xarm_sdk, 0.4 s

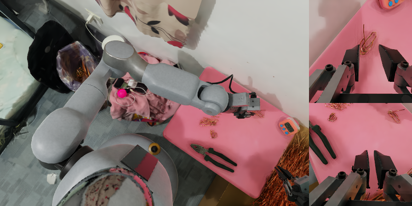R 344 -407 790, 36 61 -71, 86 -51 0, 11. L 507 -246 700, 41 -62 -67, -83 -55 1, 30. Camera 154 7 1669, 14 10 -98, 58 -81 0
right.set_servo_cartesian([344.2, -406.8, 789.8, -179.8, -44.7, 59.1])
right.set_gripper_position(96)
left.set_servo_cartesian([507.3, -245.8, 700.3, 179.1, -48.2, -55.8])
left.set_gripper_position(255)

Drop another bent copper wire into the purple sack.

right.set_servo_cartesian([344.1, -406.8, 789.8, -179.7, -44.7, 59.1])
right.set_gripper_position(103)
left.set_servo_cartesian([510.8, -242.9, 699.1, 179.8, -48.0, -56.2])
left.set_gripper_position(261)
